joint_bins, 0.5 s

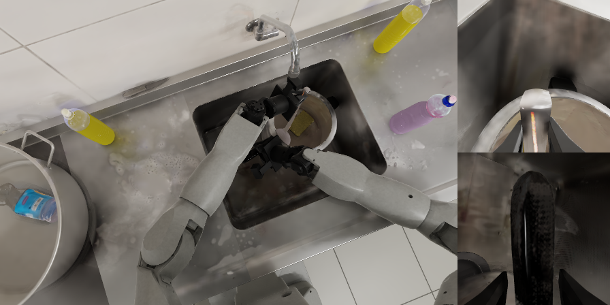R joints -18 -53 48 107 23 -17 40, 525 -161 183, 45 41 -79, 81 18 55, 41. L joints 54 0 -76 -52 53 17 28, 633 -342 258, 12 -90 -42, -94 -24 24, 20. Camera 400 1 1197, 15 -6 -99, -34 -94 0

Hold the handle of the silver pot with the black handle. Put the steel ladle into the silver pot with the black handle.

128 128 128 128 128 128 128 44 127 126 126 134 127 124 130 14
